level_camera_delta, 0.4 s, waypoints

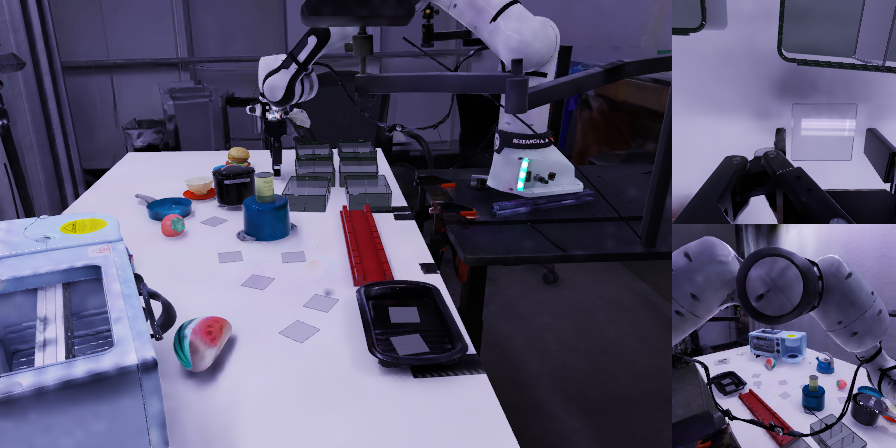R -185 513 1673, -1 100 0, 17 0 -99, 62. Camera 534, 0 38 92, 100 0 0

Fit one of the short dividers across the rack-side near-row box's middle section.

R499511499501500500499
